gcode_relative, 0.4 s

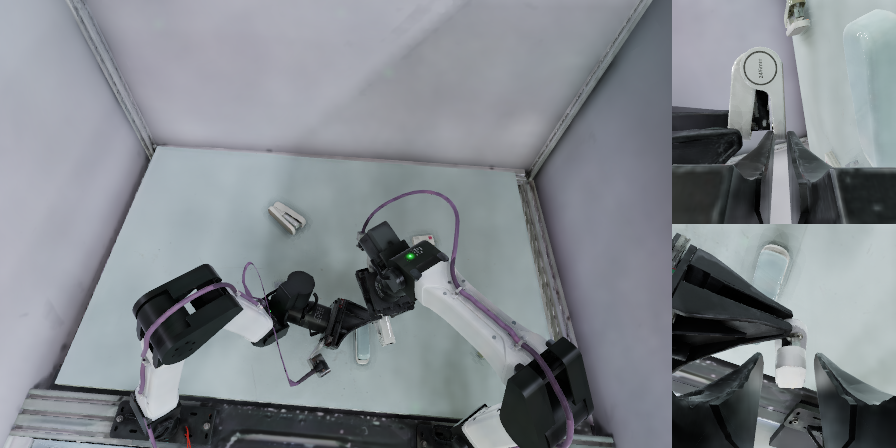R 226 -119 129, 18 15 -97, 38 -92 -7, 38. L 226 -101 94, -19 -96 -20, 17 17 -97, 8. Camera -84 -28 938, 54 2 -84, 7 -100 2

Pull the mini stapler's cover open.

T1 G91 G1 X-0.5 Y-0.4 Z0.0 A0.3 B-0.1 C0.1 S27.6
T2 G91 G1 X0.0 Y0.0 Z0.0 A0.0 B0.0 C0.0 S0.0
